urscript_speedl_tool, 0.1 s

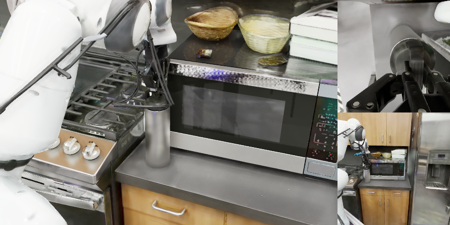R -33 539 1122, 3 100 1, 43 -2 90, 19. Camera 780, 0 47 88, 100 0 0

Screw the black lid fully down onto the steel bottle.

speedl(in_tool([0.005, 0.034, 0.007, -0.04, -0.04, -0.07]), a=5)
rq_move(255)
